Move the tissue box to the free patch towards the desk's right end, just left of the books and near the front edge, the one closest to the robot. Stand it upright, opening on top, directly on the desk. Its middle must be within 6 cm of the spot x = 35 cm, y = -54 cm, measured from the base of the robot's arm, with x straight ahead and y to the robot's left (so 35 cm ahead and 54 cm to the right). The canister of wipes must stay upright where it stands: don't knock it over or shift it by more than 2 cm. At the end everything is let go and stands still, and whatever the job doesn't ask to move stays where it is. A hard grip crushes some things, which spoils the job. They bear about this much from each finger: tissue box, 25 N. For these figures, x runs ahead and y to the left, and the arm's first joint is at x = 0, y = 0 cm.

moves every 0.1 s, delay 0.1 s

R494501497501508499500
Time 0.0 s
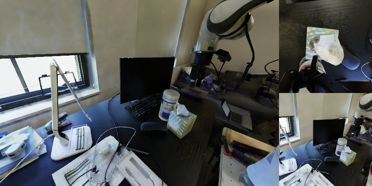C528 R576556374494597477428480434087e640447294

R488501493501516498500
R483503490502523497500
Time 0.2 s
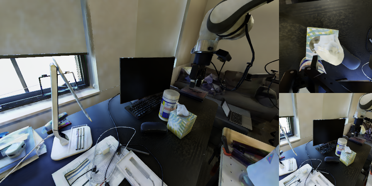C528 R576556374494597477426480436087e640447294

R479505489503526497500
R480507488503528497500
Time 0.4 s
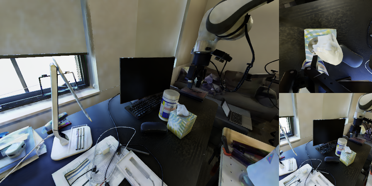C528 R573557372494598479417483447087e639447293

R483509489503529497500
R486511490503529498500
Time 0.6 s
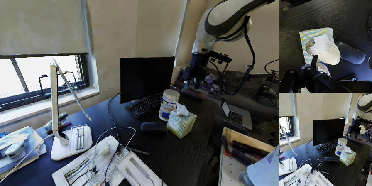C528 R570558371493598480412485455087e639447293

R488513492503529498500
R490515492503529498500
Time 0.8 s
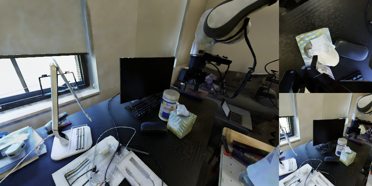C528 R567561369493598483405488470087e638447292

R491516493503529497500
R492518494503530497500
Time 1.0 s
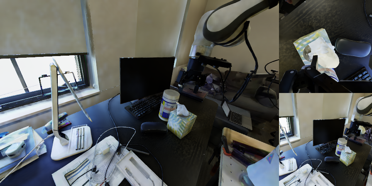C528 R566563368492599485402490483087e637447292

R492519495503530497500
R493520497503530497500
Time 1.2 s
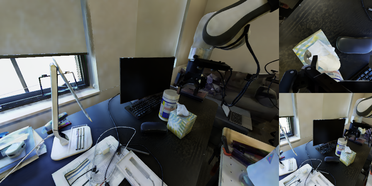C528 R565565367492599487401491494087e636447291

R494521498503529497500
R494522498503529497500
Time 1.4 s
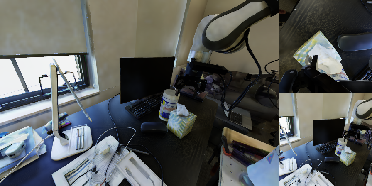C528 R563568366493599490401493508087e635446291

R495523499502529497500
R495523499502529497500
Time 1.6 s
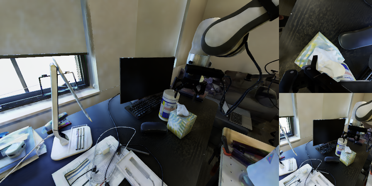C528 R563571366493599492402495521087e634446291

R495523499502529497500
R495524500502529497500
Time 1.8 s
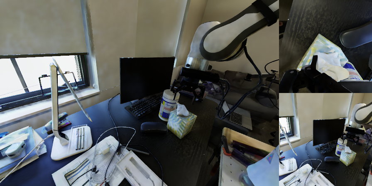C528 R562574365494600494406497534087e632446292

R496524500502529496500
R497523501502528496500
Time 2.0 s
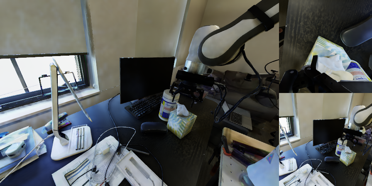C528 R561579365495600495413498550087e629446294

R498520502503525497500
R499517503503521497500
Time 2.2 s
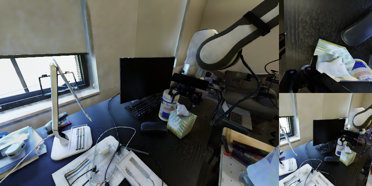C528 R560582364496600496421499561087e626446295

R501511504503514498500
R501509504502512498500
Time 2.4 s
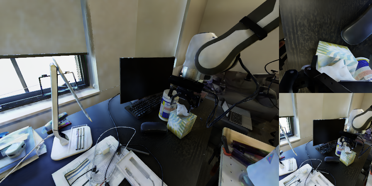C528 R559584364497600497426500567087e625446296

R501509504502511498500
R501510504502512497500
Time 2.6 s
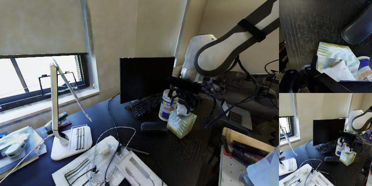C528 R559585364497600497429500570087e624446297

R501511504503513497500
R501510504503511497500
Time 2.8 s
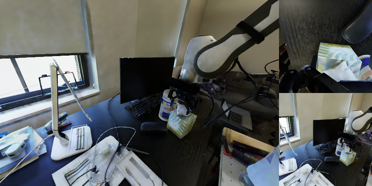C528 R559586364498600498433500574087e623446298

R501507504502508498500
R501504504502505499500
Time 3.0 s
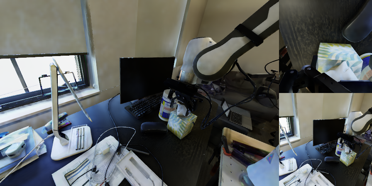C528 R559587363500600499437501578087e622446299

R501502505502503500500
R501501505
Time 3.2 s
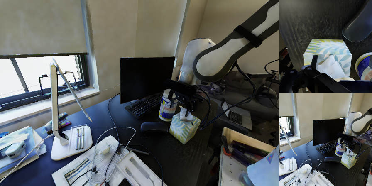C528 R559588363500600499438501579087e622446299

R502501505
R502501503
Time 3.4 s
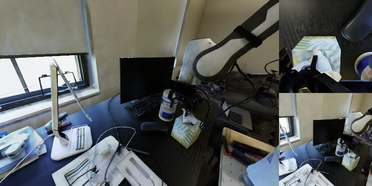C528 R559588364499600499439500579087e622446299

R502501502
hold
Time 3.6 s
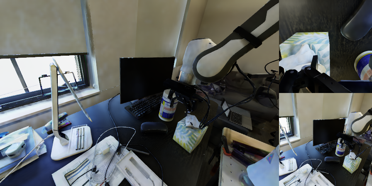C528 R559588365500600500439500579087e621446299

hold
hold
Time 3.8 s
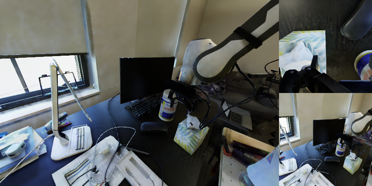C528 R560588365500600500439500579087e621446299

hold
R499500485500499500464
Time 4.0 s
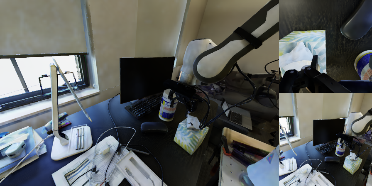C528 R560588365500600500439500579087e621446299

R498500470499498500464
R498500468500498500466
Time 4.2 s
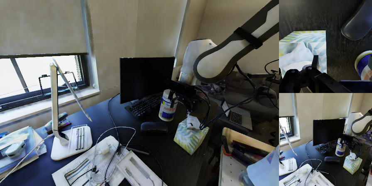C528 R560589363501600500439500579075e621446298

R499500460500498501477
R501502455500499501487
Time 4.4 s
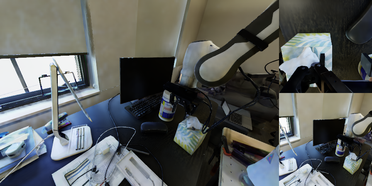C528 R560590359501600500438501578060e622446297

R503504451500499502500
R507513455500499502500
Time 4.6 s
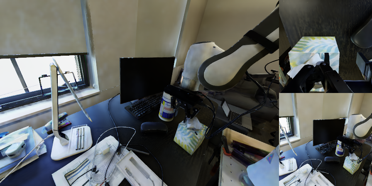C528 R560591353502600500437501578051e623446295

R510518462500499502500
R512521470
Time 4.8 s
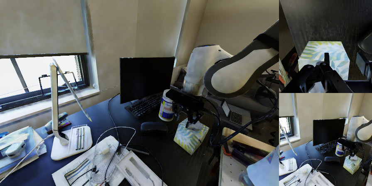C528 R561593347502600500436501577051e624446293

R509521480
R504520487
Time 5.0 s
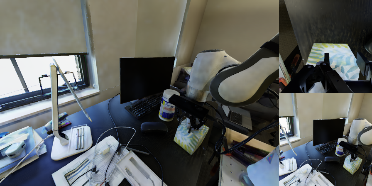C528 R563597344502600501435500576051e623446293

R500519492
R498518494
